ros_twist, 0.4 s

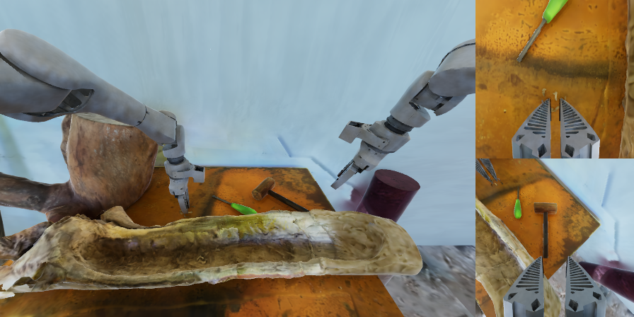R 380 -343 206, 31 17 -94, 74 -66 12, 60. L 420 238 24, 0 0 -100, -100 -7 0, 22. Base. Camera -117 24 581, 87 -1 -50, -1 -100 1

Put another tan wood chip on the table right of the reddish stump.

right_twist: {linear: {x: 0.000, y: 0.000, z: 0.000}, angular: {x: 0.00, y: 0.00, z: 0.00}}
right_gripper: {position: 0.060}
left_twist: {linear: {x: -0.006, y: -0.006, z: 0.018}, angular: {x: 0.00, y: -0.03, z: -0.05}}
left_gripper: {position: 0.022}
cmd_vel: {linear: {x: 0.000, y: 0.000}, angular: {z: 0.000}}
